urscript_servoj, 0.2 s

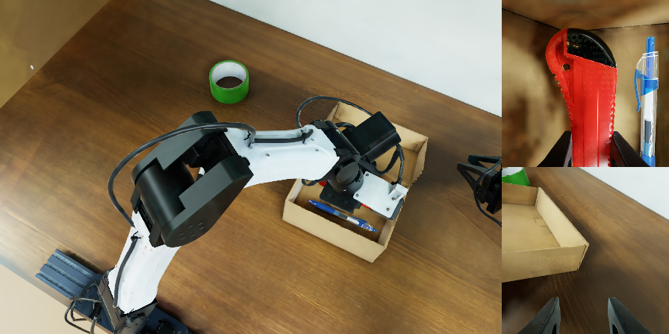R joints -7 133 93 -14 -62 -42, 535 -162 102, 38 85 -37, 88 -45 -14, 33. L joints -30 117 82 -32 5 61, 398 2 53, 27 -27 -92, -96 0 -28, 25. Camera 1 10 811, 41 23 -88, 49 -87 0
servoj([-0.1166, 2.3130, 1.6298, -0.2378, -1.0894, -0.7263]) # right
rq_move(169) # right
servoj([-0.5320, 2.0482, 1.4322, -0.5609, 0.0792, 1.0693]) # left
rq_move(190) # left

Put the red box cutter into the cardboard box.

rq_move(167) # right
servoj([-0.5324, 2.0518, 1.3460, -0.4658, 0.0389, 1.0501]) # left
rq_move(255) # left
